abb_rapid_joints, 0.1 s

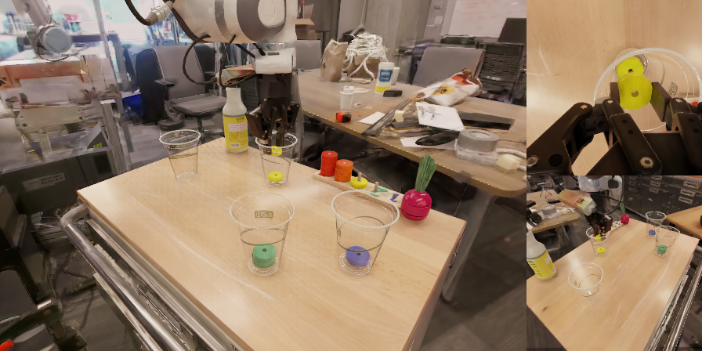R joints 10 33 -4 -92 3 126 101, 683 78 94, -2 0 -100, 100 -9 -2, 36. Camera 216 -332 355, 64 61 -47, 68 -73 -2
MoveAbsJ [10.0,33.5,-4.3,-92.1,2.5,125.8,100.7], vmax, fine, tool0;
g_MoveTo 36.0;

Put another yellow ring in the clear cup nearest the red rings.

MoveAbsJ [9.8,35.1,-4.1,-91.5,2.9,127.9,100.4], vmax, fine, tool0;
g_MoveTo 25.5;
